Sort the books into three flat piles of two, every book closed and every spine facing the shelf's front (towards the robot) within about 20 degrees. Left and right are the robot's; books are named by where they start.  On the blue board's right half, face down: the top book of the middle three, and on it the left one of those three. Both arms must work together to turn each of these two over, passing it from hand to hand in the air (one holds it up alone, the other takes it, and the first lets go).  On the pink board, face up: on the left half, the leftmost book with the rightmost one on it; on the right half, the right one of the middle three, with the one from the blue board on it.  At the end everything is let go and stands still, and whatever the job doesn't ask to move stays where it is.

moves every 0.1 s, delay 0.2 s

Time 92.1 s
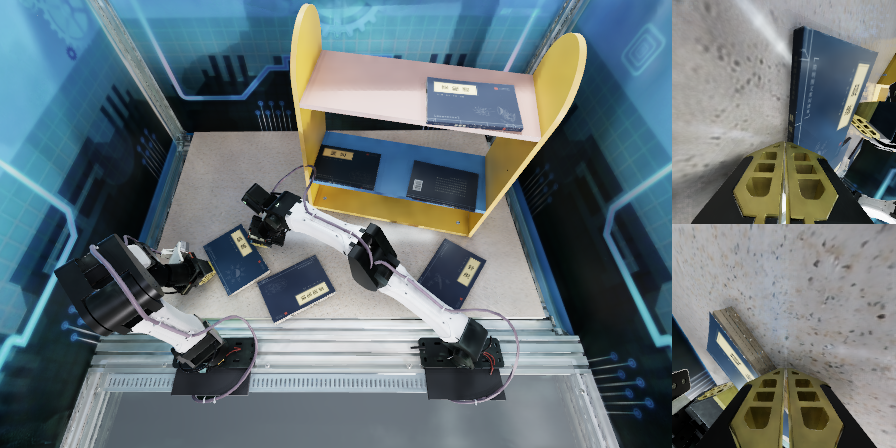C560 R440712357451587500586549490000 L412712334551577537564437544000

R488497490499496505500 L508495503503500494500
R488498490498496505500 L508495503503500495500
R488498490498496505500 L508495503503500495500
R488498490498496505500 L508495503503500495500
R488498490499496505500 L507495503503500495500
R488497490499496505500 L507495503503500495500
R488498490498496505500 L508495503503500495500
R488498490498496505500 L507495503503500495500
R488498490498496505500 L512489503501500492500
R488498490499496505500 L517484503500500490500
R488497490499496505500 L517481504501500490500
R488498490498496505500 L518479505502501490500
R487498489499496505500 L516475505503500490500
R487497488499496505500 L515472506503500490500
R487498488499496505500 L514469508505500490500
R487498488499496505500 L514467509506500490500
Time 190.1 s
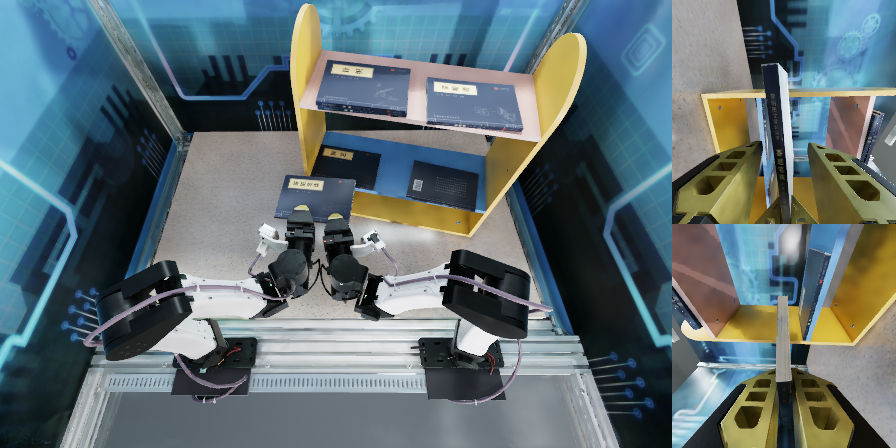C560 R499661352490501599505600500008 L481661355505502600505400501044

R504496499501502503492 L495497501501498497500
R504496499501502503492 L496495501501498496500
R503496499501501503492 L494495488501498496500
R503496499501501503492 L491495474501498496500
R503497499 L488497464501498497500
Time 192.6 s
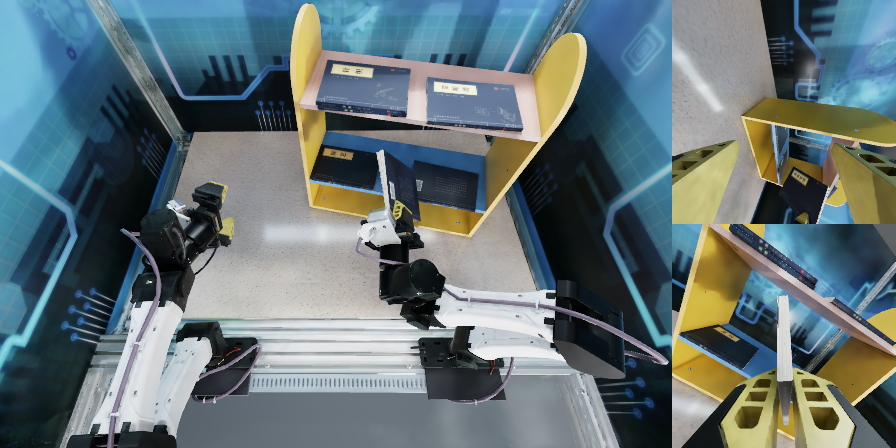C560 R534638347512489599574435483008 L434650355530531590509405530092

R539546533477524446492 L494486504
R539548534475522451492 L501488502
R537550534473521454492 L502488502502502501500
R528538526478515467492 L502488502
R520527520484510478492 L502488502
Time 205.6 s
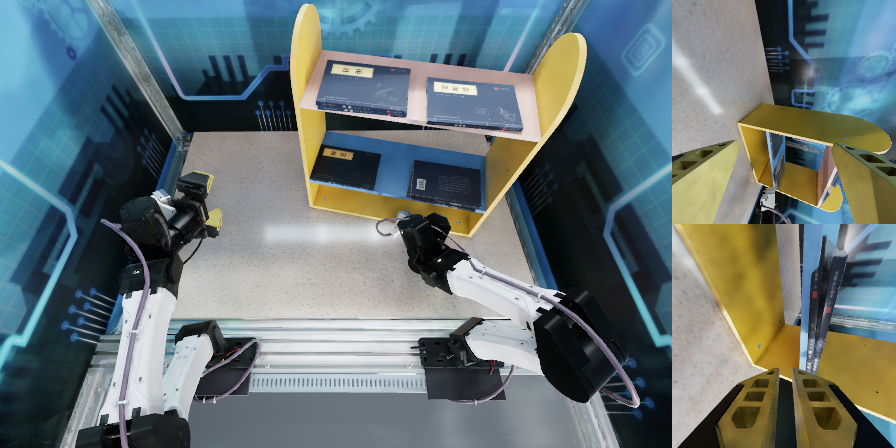C560 R566680359542545579528411535011 L431646357528530591510405529092

R458478511516526556511
R460477517515529555516
R461475522514530554511
R463476527514533552516
R465477529513534551511
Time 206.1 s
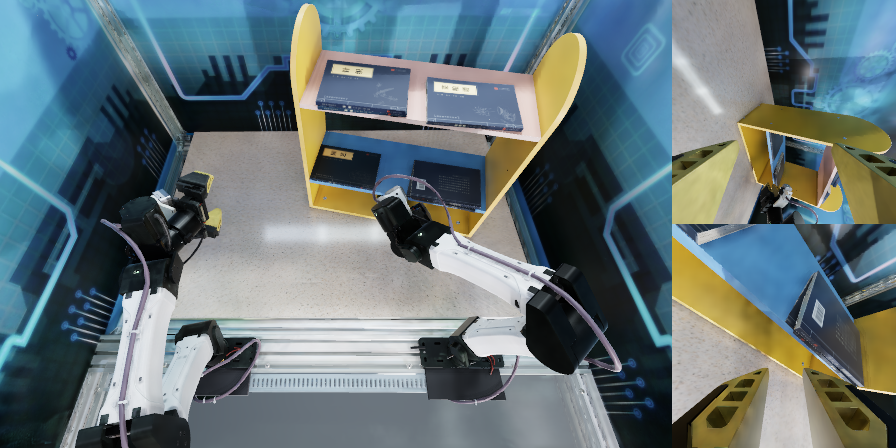C560 R547675365528560575585448511036 L431646357528530591510405529092

R466479532512535549508
R467480533511536547500
R470480535511533542500
R473481535510531536500
R482481531510521523500
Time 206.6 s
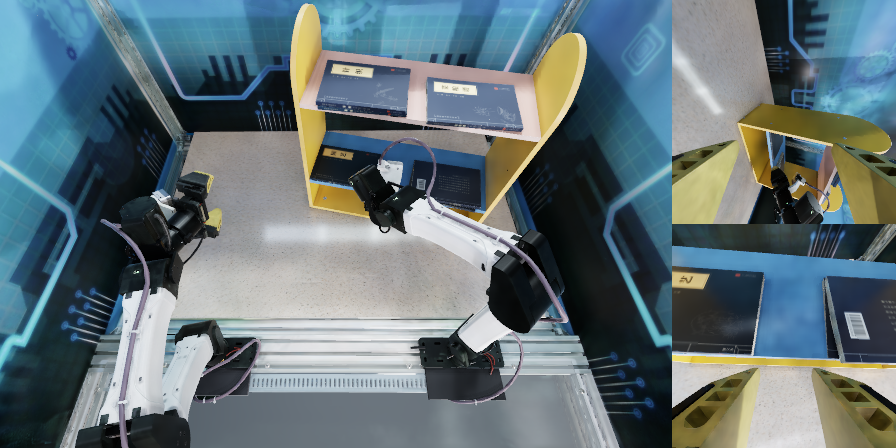C560 R530672378517568571596504473048 L431646357528530591510405529092

R489479527510513512500
R499481518509508504500
R503481513508506501500
R506482510508506499500
R507483509507505499500
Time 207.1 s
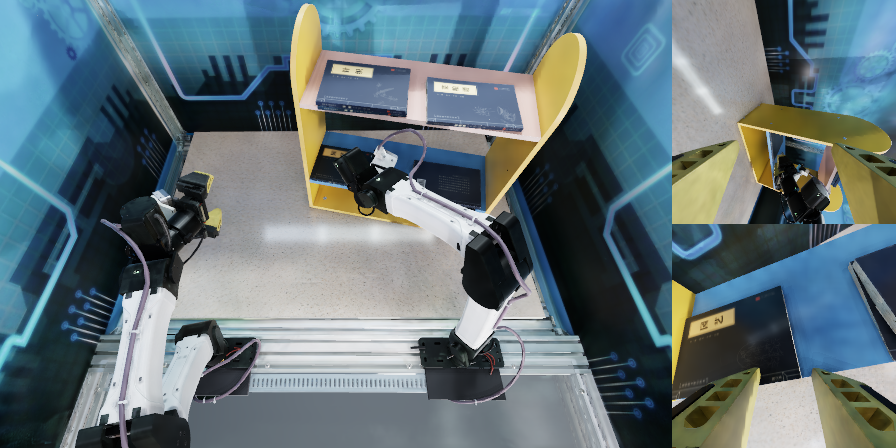C560 R523671384513570570589523461048 L431646357528530591510405529092

R507483509507505499500
R507483509508505499500
R508484509507505498500
R508488508506505498500
R507489507506504498500
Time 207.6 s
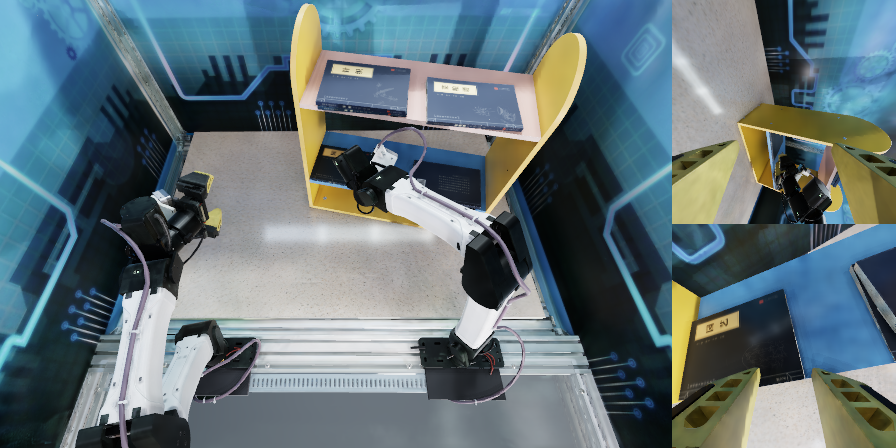C560 R523669385513569571589524460048 L431646357528530591510405529092

R506493505504503498500
R503496503503502499500
R501497502
R499498501
R499499501
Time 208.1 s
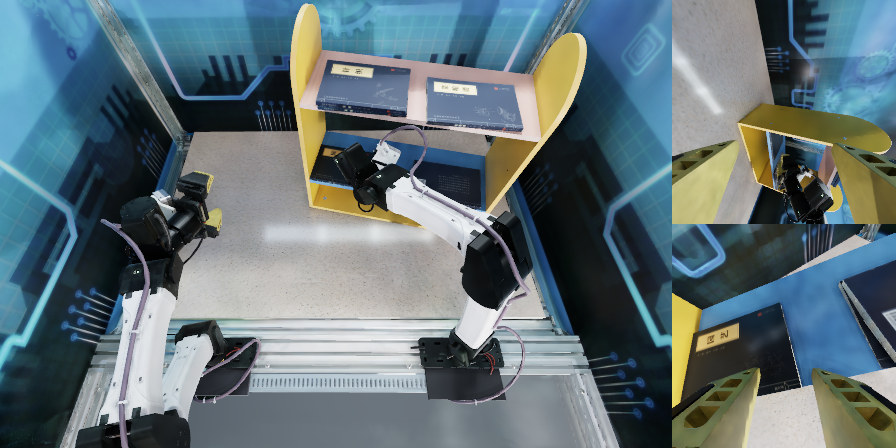C560 R525667386518565573588523458048 L431646357528530591510405529092

hold
hold
hold
hold
hold
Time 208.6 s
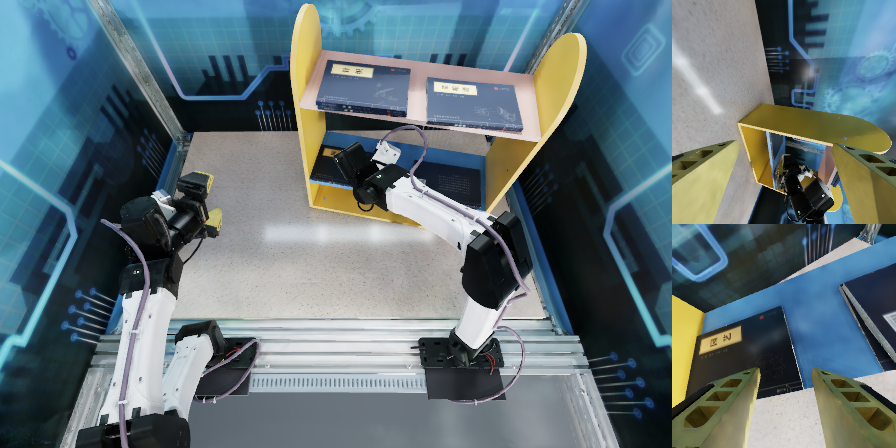C560 R525666387518565574587524458048 L431646357528530591510405529092

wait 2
R500501499
R501506507
R503510515
R503514522
R500518523
R496516519498497500500
R493510516499496501500
R492504515500496502500
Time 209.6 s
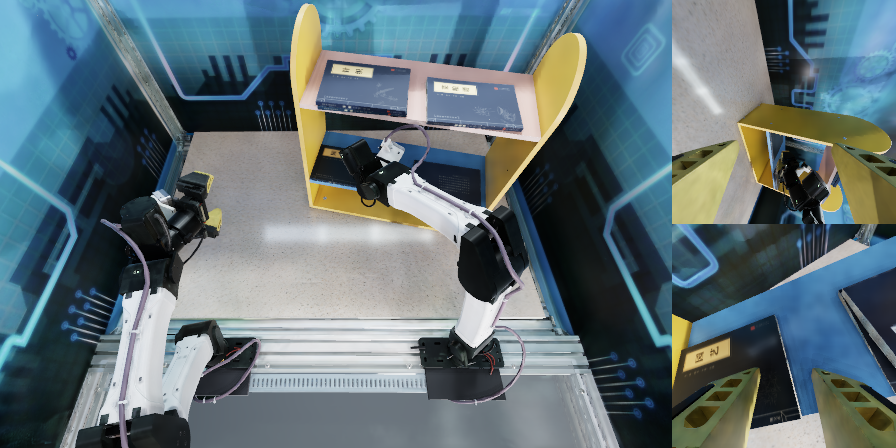C560 R529671393521565573586523455048 L431646357528530591510405529092

R491503514500496502500
R491503512500496501500
R491506509500496501500
R492507507500496501500
R492508507499497501500
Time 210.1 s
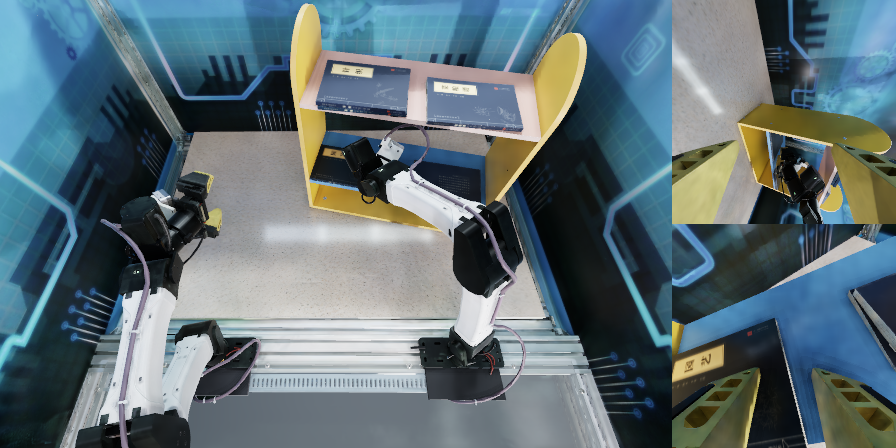C560 R529673396520565574586524456048 L431646357528530591510405529092

R494512506498497500500
R494513504498497500500
R494510503498497500500
R494508502498497500500
R494509501498497500500
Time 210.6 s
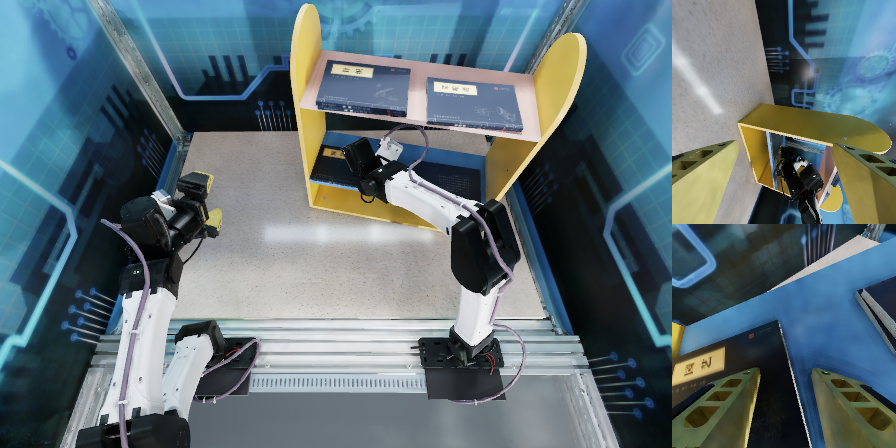C560 R528673398519564575586526456048 L431646357528530591510405529092

R495509501498497500500
R495509501497497500500
R496510500497497499500
R497508500498498499500
R497508500
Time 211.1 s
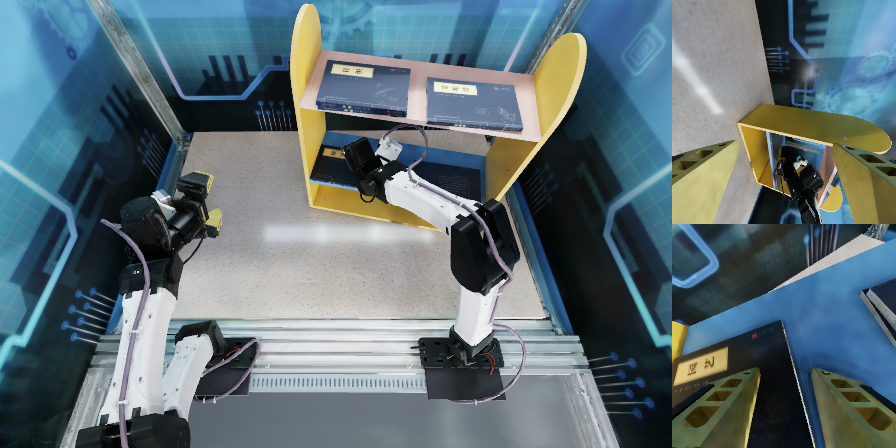C560 R527673398518563575587526457048 L431646357528530591510405529092

R498508499
R499508498
R499508498497500500500
R499508498
R500508497
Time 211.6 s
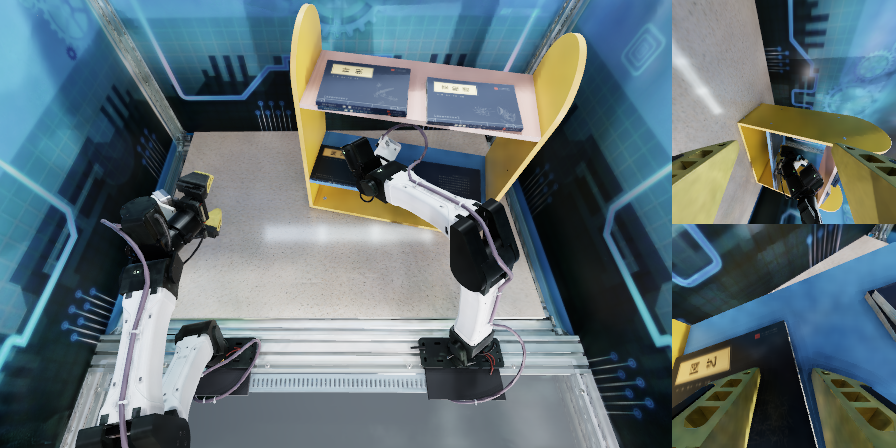C560 R527673399517563576587526458048 L431646357528530591510405529092

R500507497497500499500
R501507496
R501507497
R501507496
R501507496
R501502496
R501497496
R496497497
R492497498
R488497498
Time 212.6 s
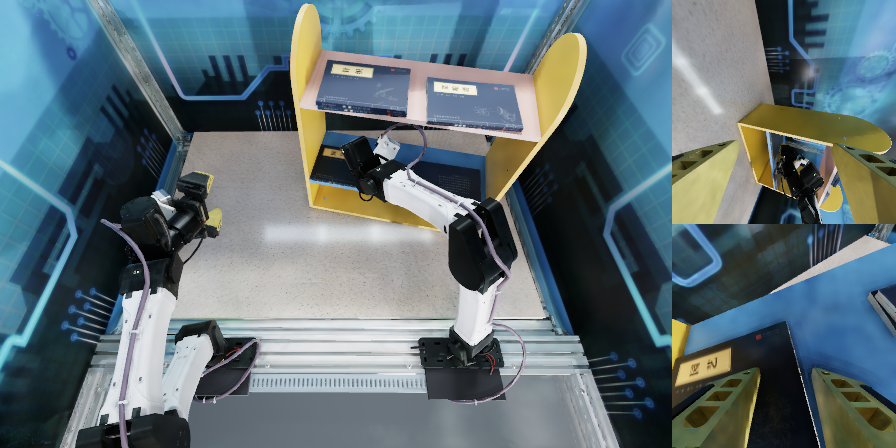C560 R526673399518564575587525458048 L431646357528530591510405529092

R487497498
R484497497
R481497497
R481497496
R482496496501498504500
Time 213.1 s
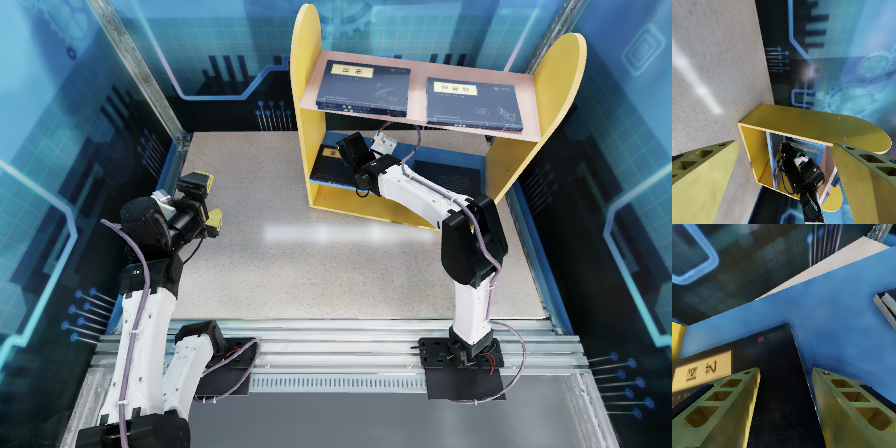C560 R526674401522565573587521456049 L431646357528530591510405529092

R480496490502497505500
R478496484502497505500
R477496478502497505500
R475496473501497505500
R473496467500496506500
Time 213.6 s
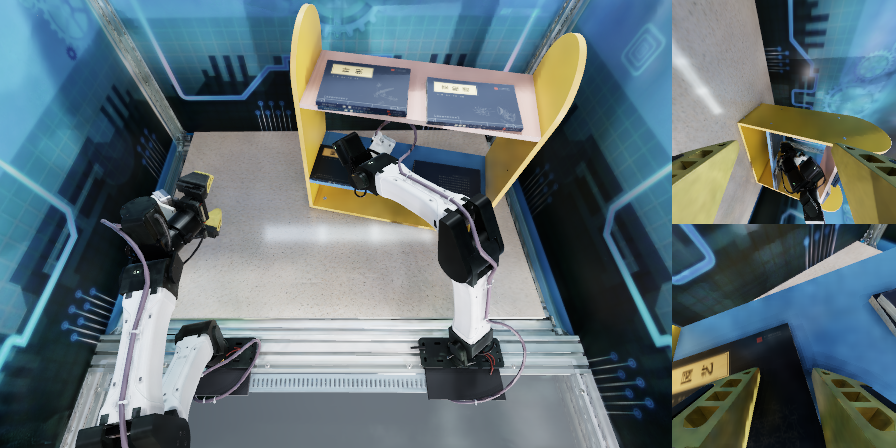C560 R526674401525563573587519454049 L431646357528530591510405529092

R472496464499495507500
R470496462498494508500
R469495462498493509500
R468495462498493509500
R467495462498493510500
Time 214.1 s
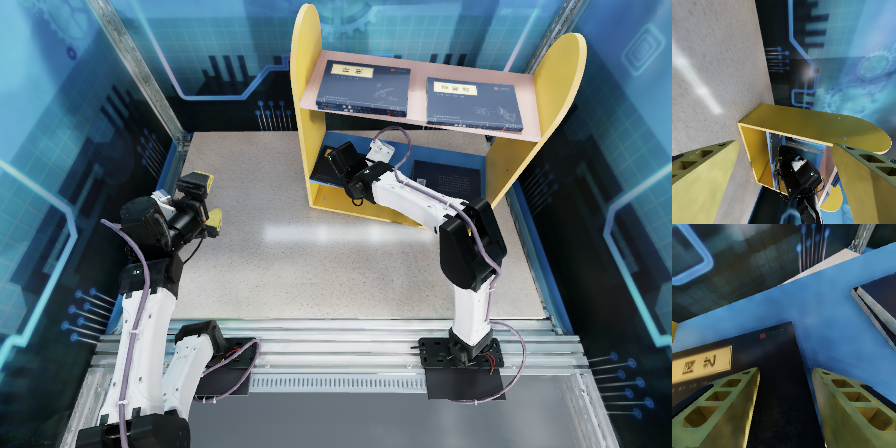C560 R525674395529561574586517452049 L431646357528530591510405529092

R467495463498493510500
R466494464499493511500
R476492466499493512500
R485491468499493512500
R484480459499493512500
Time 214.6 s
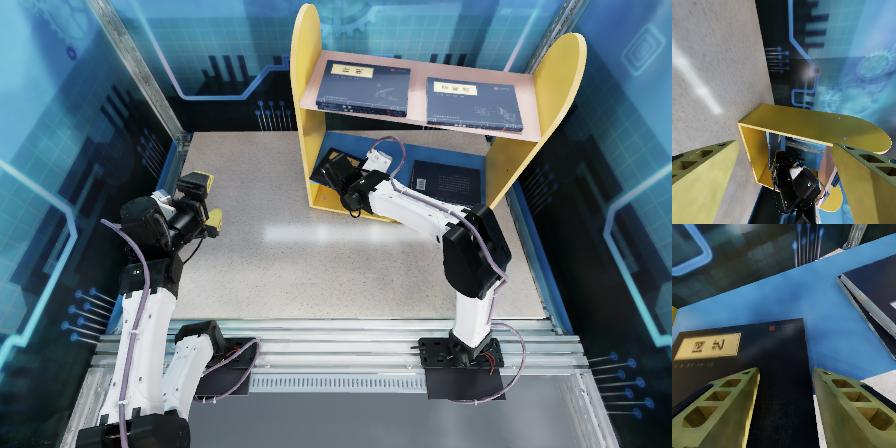C560 R524674386530561574587515452050 L431646357528530591510405529092

R484468452499495510500
R482454463516504517500
R483440476533514526500
R484441487545521535500
R484443492550525541500
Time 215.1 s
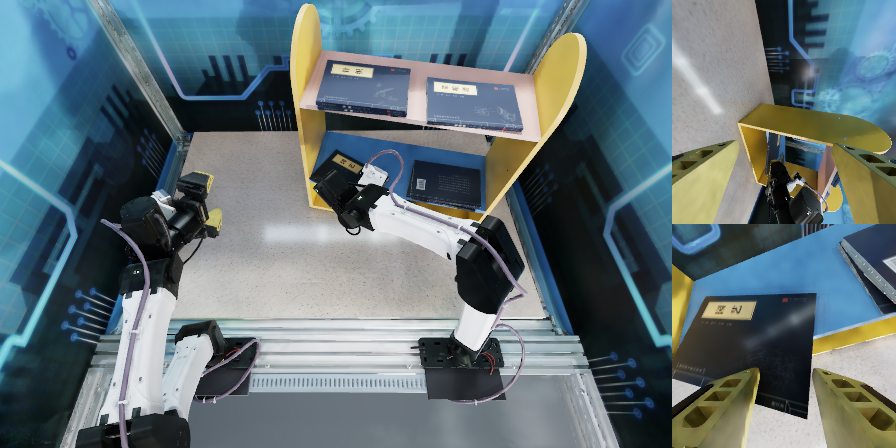C560 R516673372519564575587524457050 L431646357528530591510405529092

R483450494550524545500
R481453494548521547500
R482456497545519549500
R483459499543518549500
R488467501539518546500
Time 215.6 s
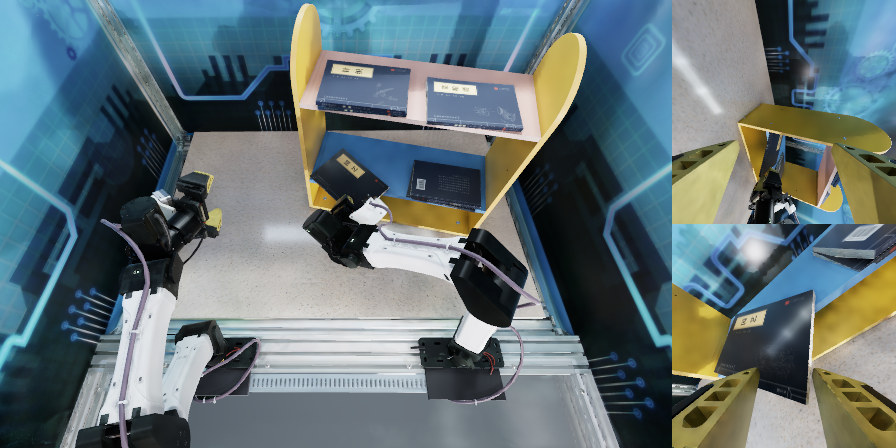C560 R512673367522535591565564460050 L431646357528530591510405529092

R497477499534518541500
R505481501530519538500
R509481502528518538500
R512482506525517535500
R517485508522516532500
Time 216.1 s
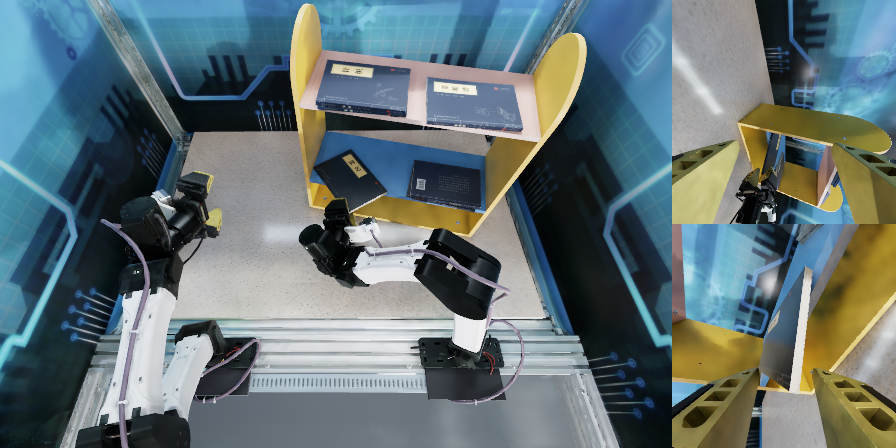C560 R507676369525513596527594480050 L431646357528530591510405529092

R518487507516514524500
R520488507511512516500
R517485502508510511500
R513484499506508508500
R510483497505507507500
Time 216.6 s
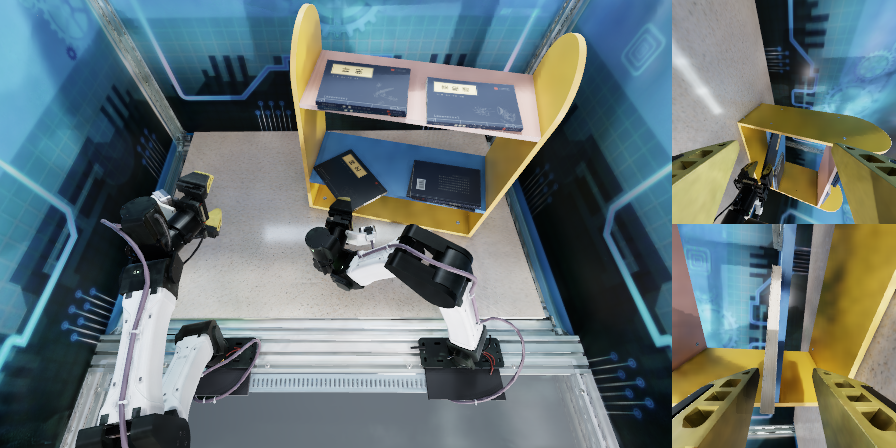C560 R509679372532506595506599491050 L431646357528530591510405529092

R510483497505506506500
R510483497505506505500
R510484497504506505500
R509486497503506503500
R507489497502504502500
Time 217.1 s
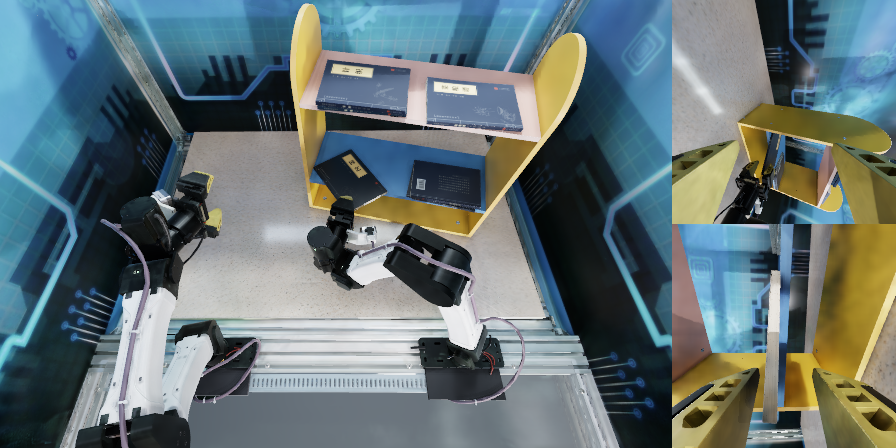C560 R509677372534505594502600494050 L431646357528530591509405529092

R505489498502502502500
R502490499
R501491500
R500492500
R499495500
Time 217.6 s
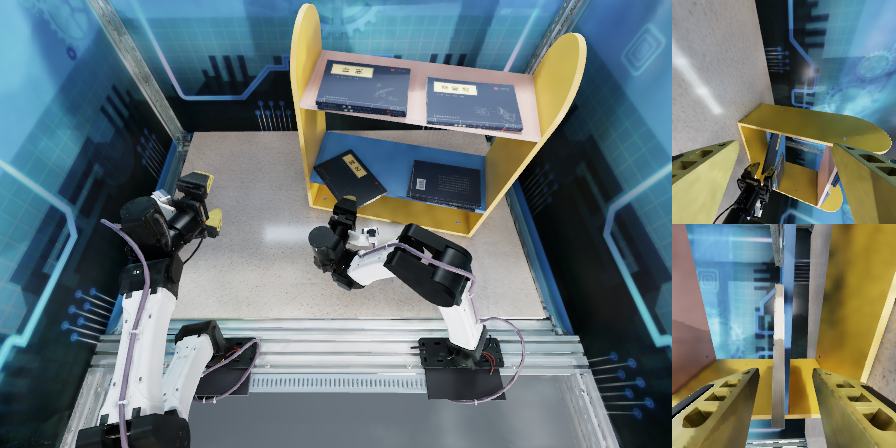C560 R511676372537504593501600496050 L431646357528530591509405529092

hold
hold
hold
hold
hold
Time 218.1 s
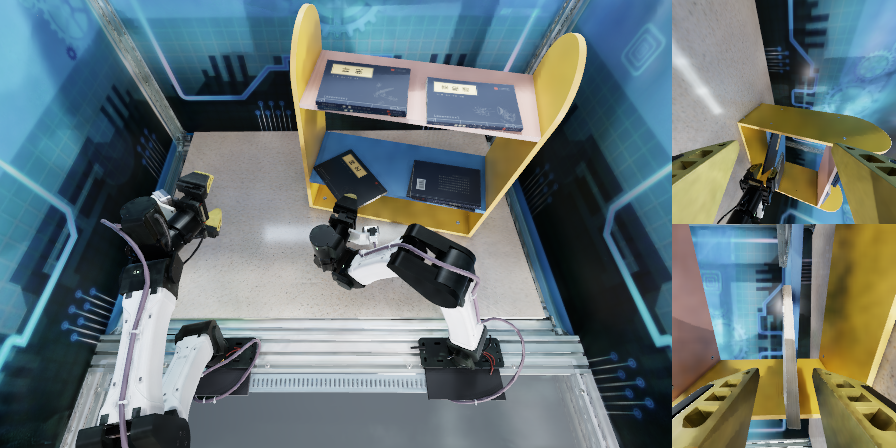C560 R511674372537503593500600496050 L431646357528530591509405529092

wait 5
R498502501
R497503502501500499500
R497503503502500498500
R496504504503500498500
R496509503
R497509503
R498506502500501499460
R498506502500501499460
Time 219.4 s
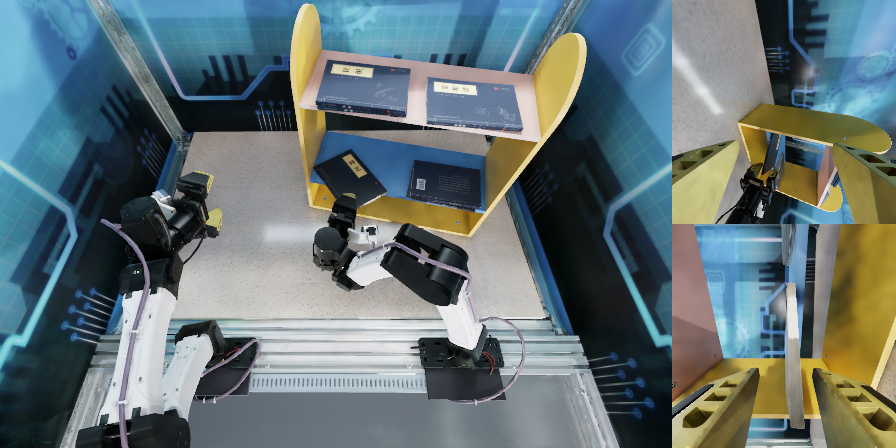C560 R511673372537500593501600499050 L431646357528530591509405529092

R498508502500501499468
R498508502500501499488
R498506502500500500493
R498502502500500500492
R499501502499500500492
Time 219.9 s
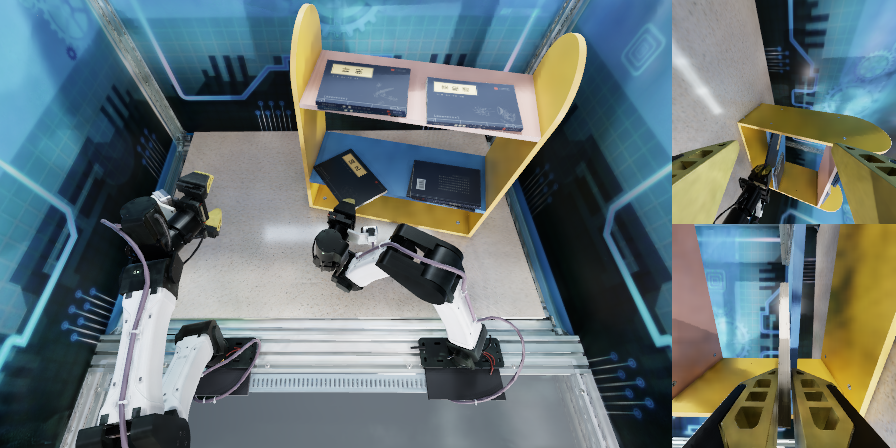C560 R511675372537500593501600500008 L431646357528530591509405529092

R499501501
hold
hold
hold
hold
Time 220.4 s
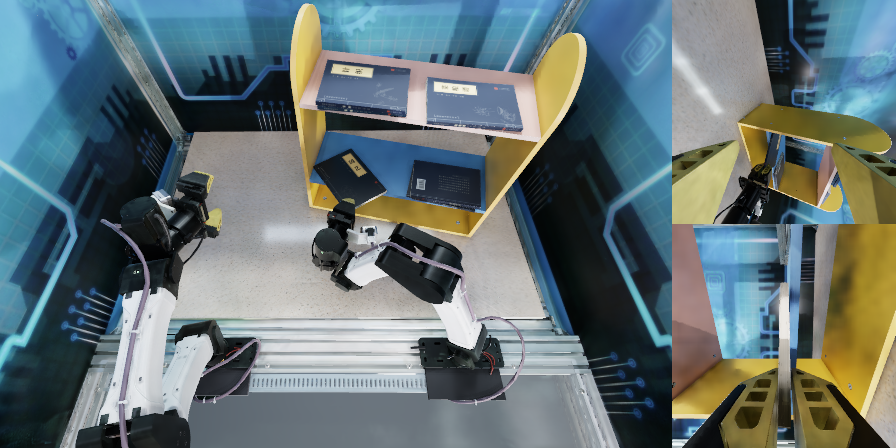C560 R510675372538500593500600500008 L431646357528530591509405529092

hold
R502494496
R505489492
R508485489
R511482486
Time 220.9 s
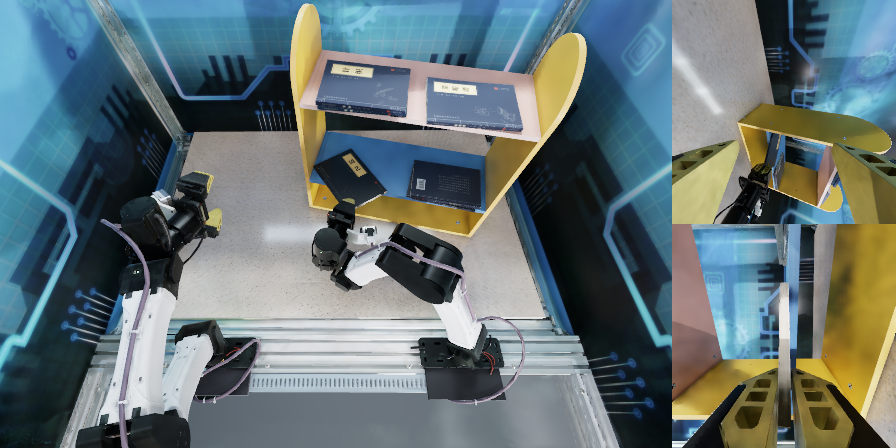C560 R510674372538501593501600499007 L431646357528530591509405529092

R509485488
R506487491
R503491493502500502493
R503492493502500502493
R503492493502500503493
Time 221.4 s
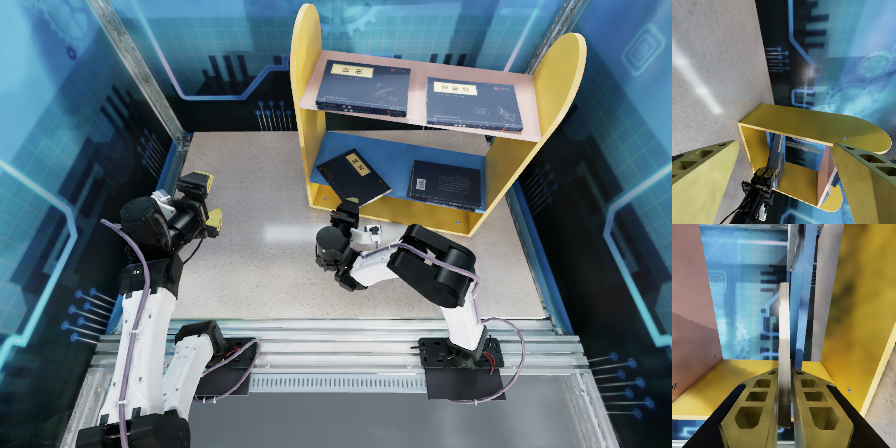C560 R513672371538501593505600497008 L431646357528530591509405529092

R503492493503500504493
R502491494503500505493
R501491496503501505493
R501492498503501505493
R501494499502501504493
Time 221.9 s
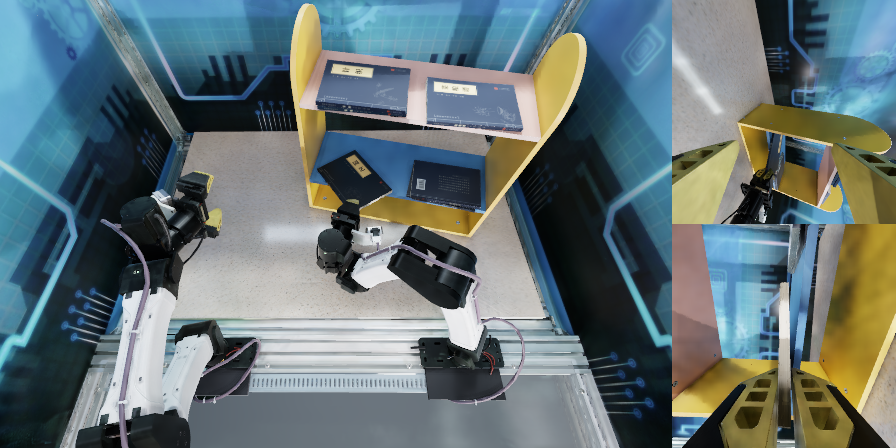C560 R513671370538501593505600497008 L431646357528530591509405529092

R500497500
hold
hold
hold
hold
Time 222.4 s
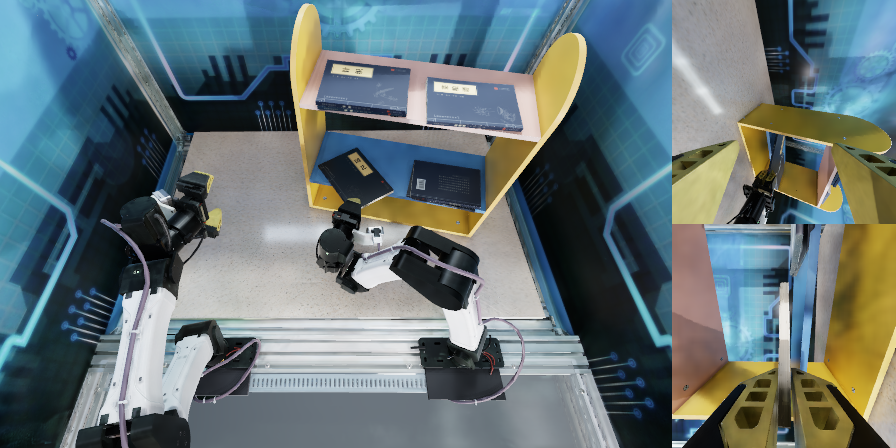C560 R514670369539500592502600499008 L431646357528530591509405529092

hold
hold
hold
hold
hold
hold
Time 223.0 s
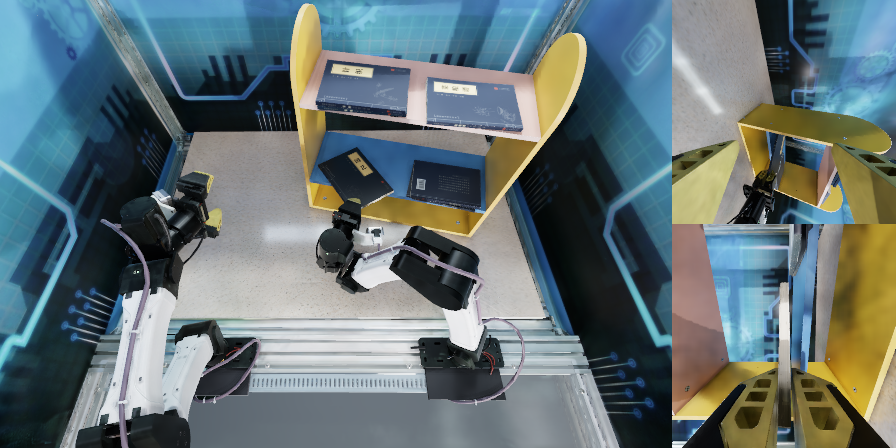C560 R514670369539500592501600499008 L431646357528530591509405529092

hold
hold
hold
hold
hold
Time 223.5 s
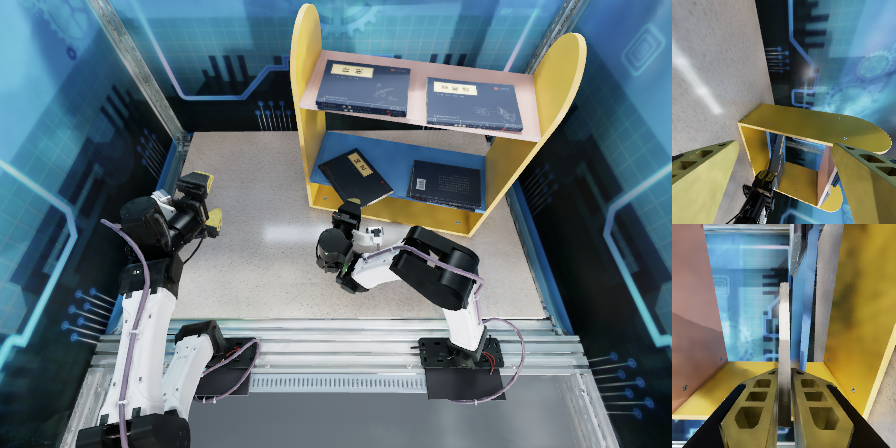C560 R514670369539501592502600499008 L431646357528530591509405529092

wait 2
R506494493500497499493
R511488485500495499493
R518483478500494499493
R519482475500493499493
R508485479496484490493
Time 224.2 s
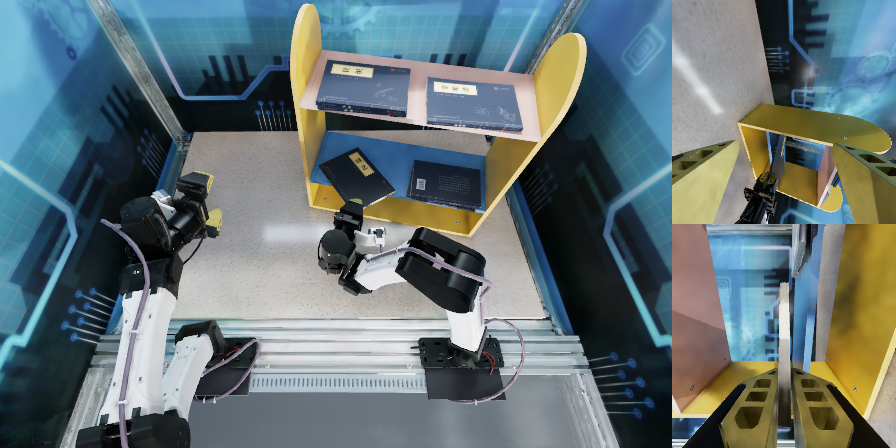C560 R516666366537500593500600500008 L431646357528530591509405529092

R497489482493475480493
R495487479492469476493
R497486474493466475493
R500486470495466476493
R501488468497467477492
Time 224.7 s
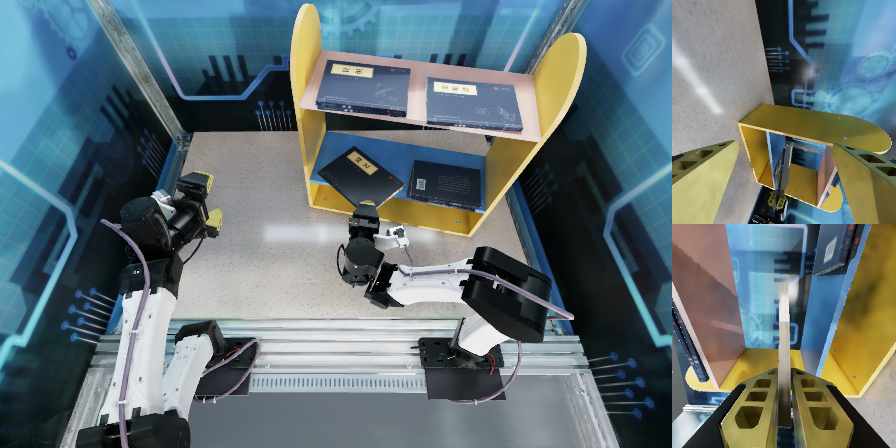C560 R520653356513500599510599498008 L431646357528530591509405529092

R499490468500467479493
R497491467502466481493
R496488465505464484493
R496484462507462487493
R501475462510463493493
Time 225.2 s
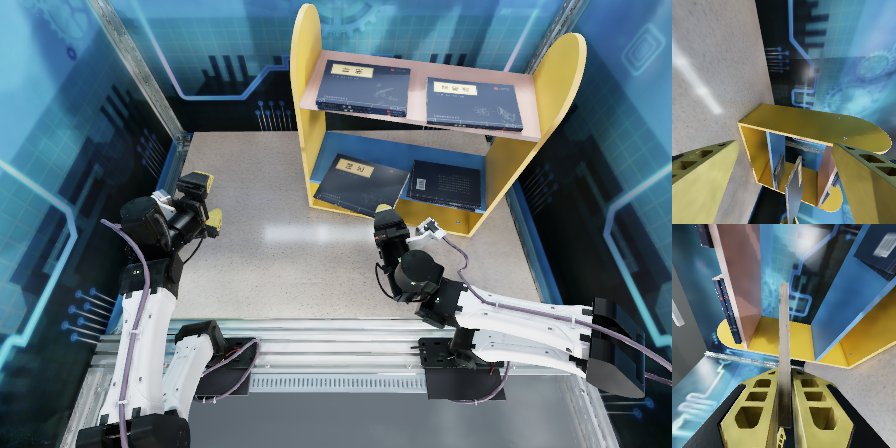C560 R525639343475497597520597509008 L431646357528530591509405529092

R507468464512465497493
R515462476510474502493
R519453486508481505493
R523447498504489509493
R524450505500493511493
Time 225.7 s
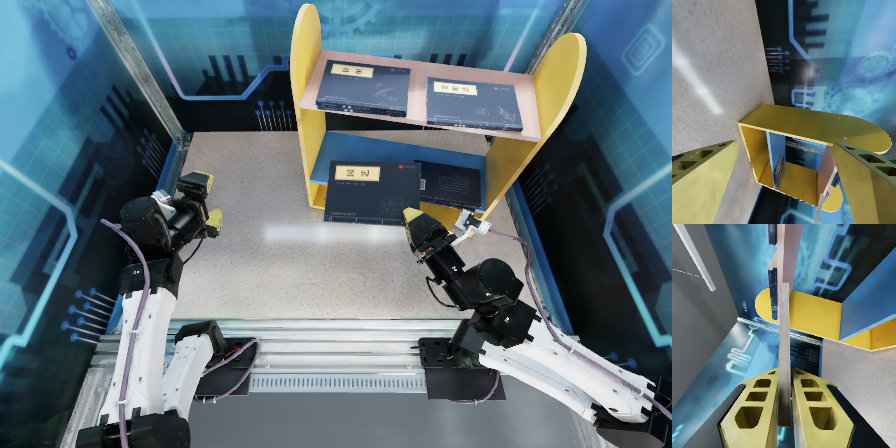C560 R536623334448483584512595527008 L431646357528530591509405529092

R523457510496495511493
R522463515493496510493
R521471522489496508493
R522477525487496507493
R527481530484496505493
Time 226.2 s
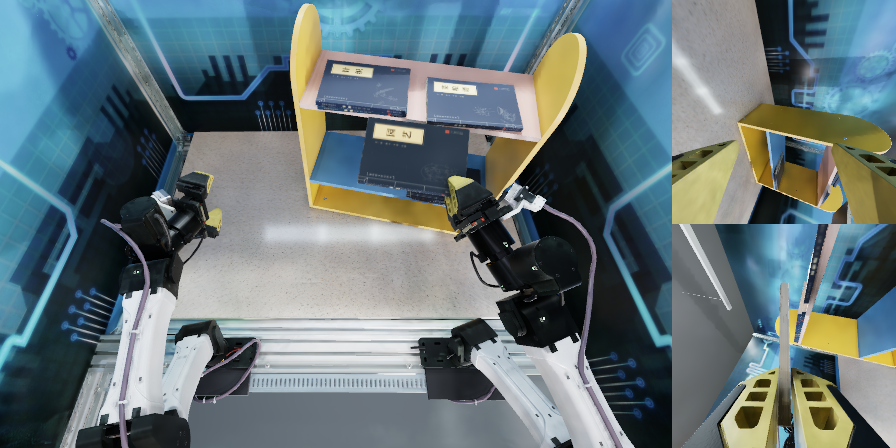C560 R552605340457481588502598522008 L431646357528530591509405529092

R531483533483496503493
R536483535484497501493
R538485535487498500493
R534483528494499498493
R531480523501501496493
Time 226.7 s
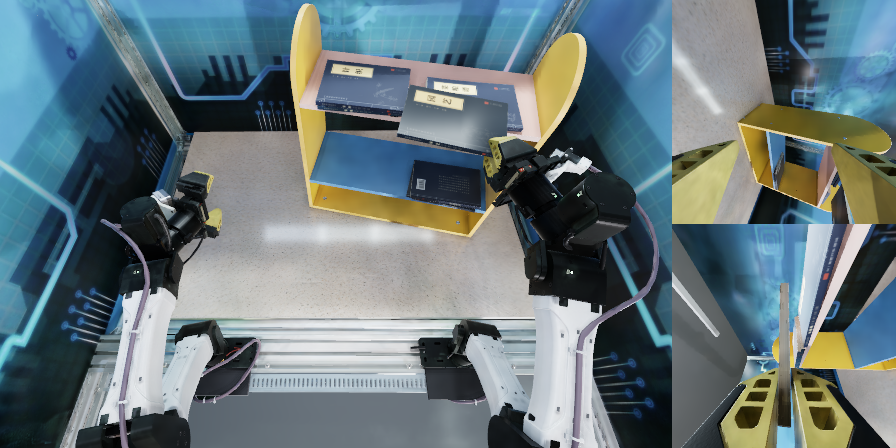C560 R570598355465500594497600499008 L431646357528530591509405529092

R521488518507502494493
R514494517512502493493
R510508519510501494493
R510520522508500495493
R509520517506500496493
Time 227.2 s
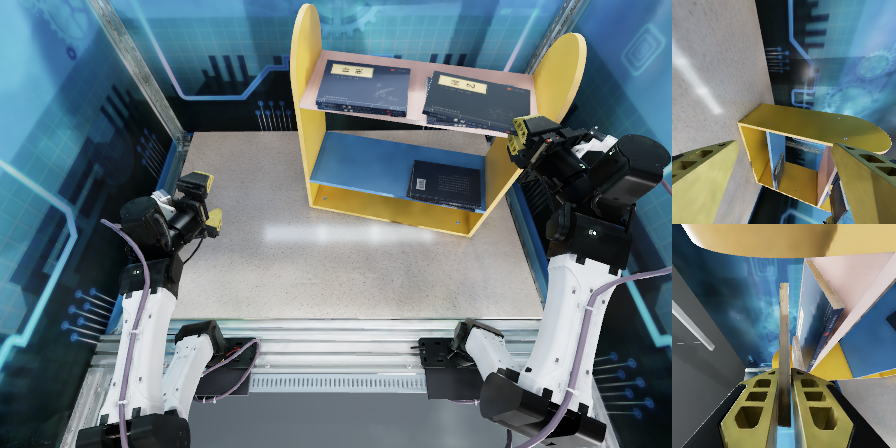C560 R579599362468503595496600496008 L431646357528530591509405529092

R507515513506500496493
R506510510505501496493
R505512508504501497493
R505511506503501498493
R504510506
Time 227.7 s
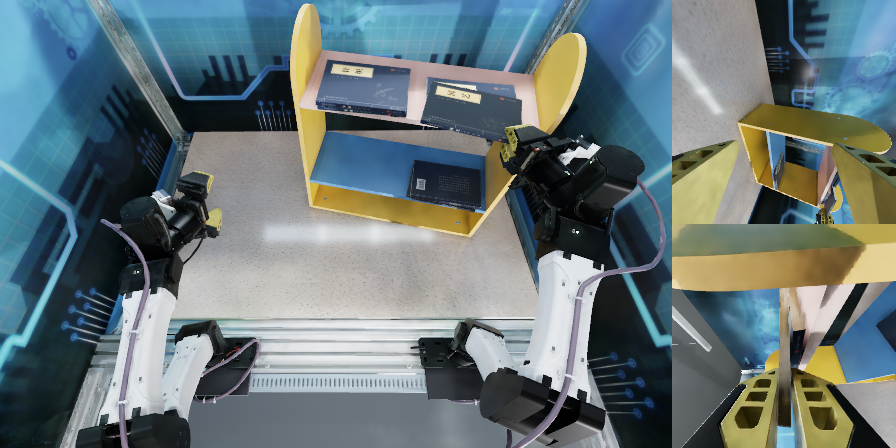C560 R580606365468502595497600496008 L431646357528530591509405529092

R504508506
R504508506
R504508506
R504508506
R504507506
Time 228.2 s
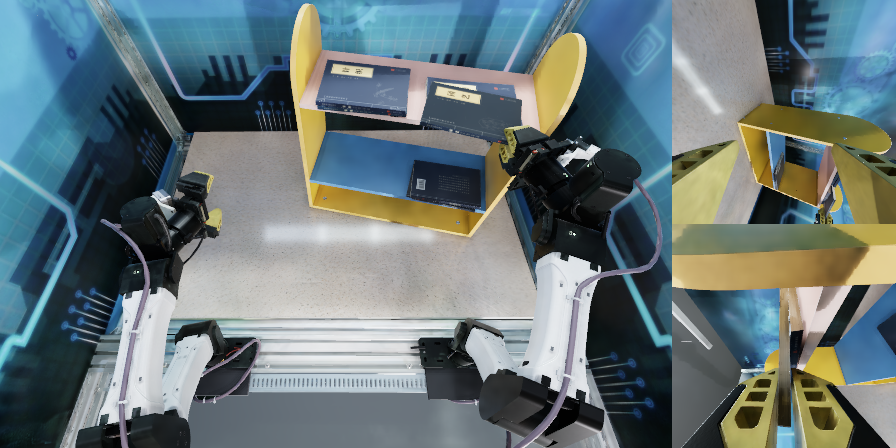C560 R580606365468501595498600498008 L431646357528530591509405529092

R504507505
R504506504
R503505504
R502505504
R502505503
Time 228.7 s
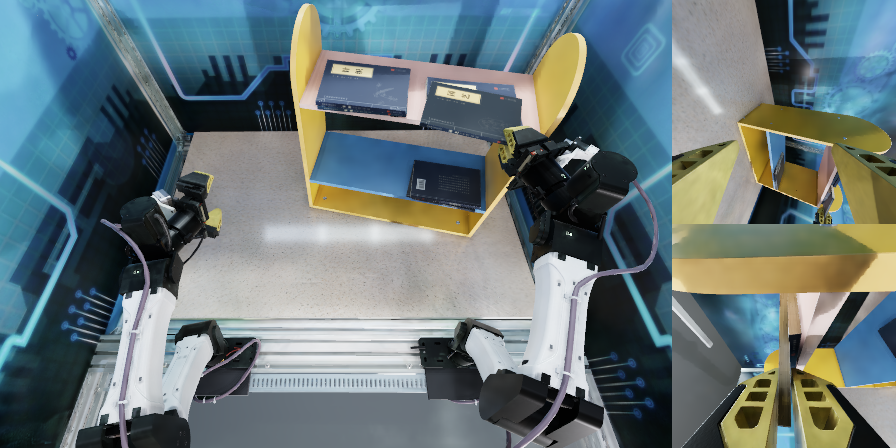C560 R580607365468500595499600500008 L431646357528530591509405529092

R502505502
R502504501
R501504501
R501504501
R500504501
R500504501
R500504500
R500503500
R500503500
R500504501
R501503500
R501503500
R500503500
R500503500
R500503500
R501503500
R500502500
R500502500
R500502500
R500502500
hold
R500502500
R500502500499500500539
R500502500499500500539
R500499500500500500527
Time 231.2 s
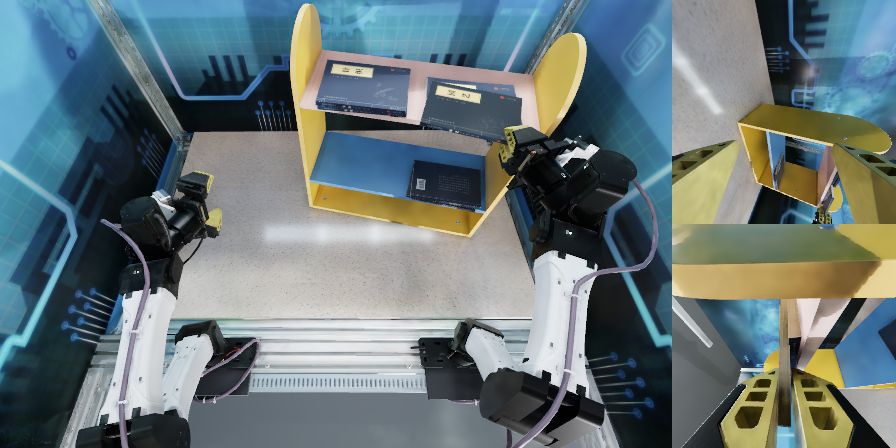C560 R580608366468501595499600498018 L431646357528530591509405529092

R499486498506500497500
R499486497506500497500
R499486497506500497500
R499486498506500497500
R499486498506500497500
R499487498506500497500
R499487498506500497500
R499487498505500497500
R499489498504500498500
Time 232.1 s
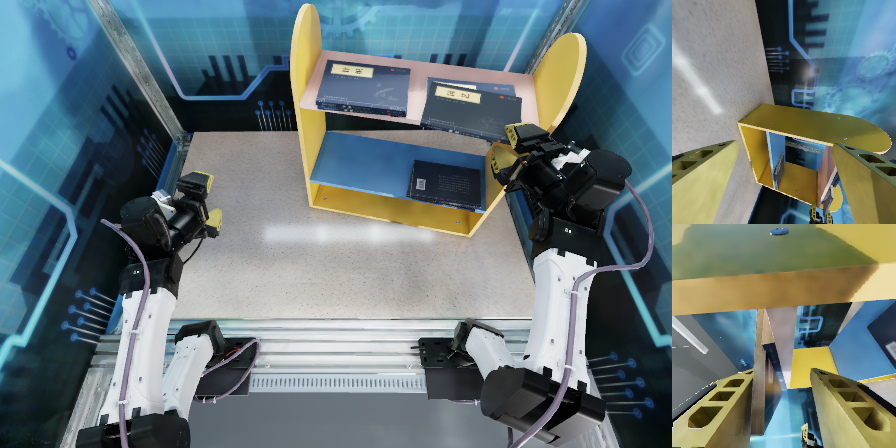C560 R581611367468505595497600494045 L431646357528530591509405529092

R499491498503500498500
R499492498503500498500
R499494498
R499495498
R500497499
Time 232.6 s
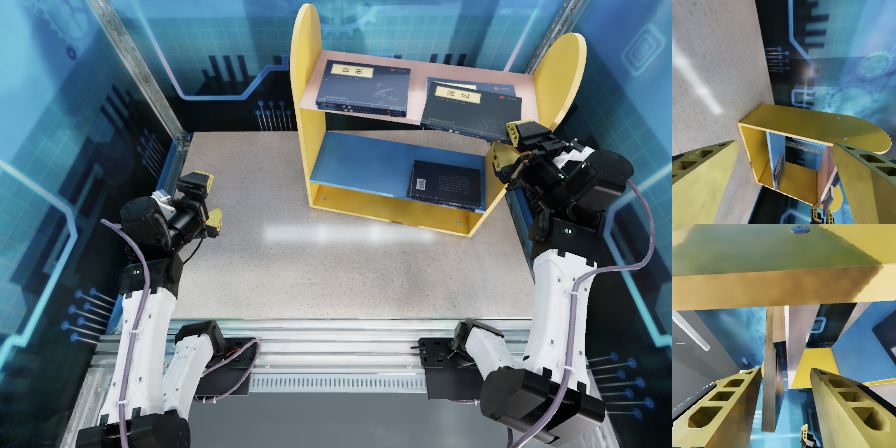C560 R581609366468502595498600497045 L431646357528530591509405529092

hold
hold
hold
hold
R496505491497499501500
